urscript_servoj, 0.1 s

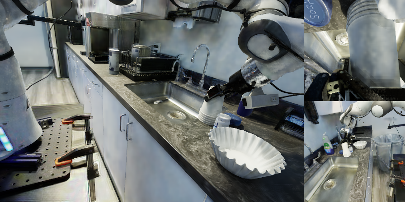R joints 4 52 -38 -77 65 89 -136, 679 -94 98, 2 67 -74, -100 3 0, 74. Camera 194 -481 300, 43 81 -40, 90 -42 11
servoj([0.0677, 0.9077, -0.6606, -1.3373, 1.1389, 1.5616, -2.3714])
rq_move(38)

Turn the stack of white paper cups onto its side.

rq_move(50)
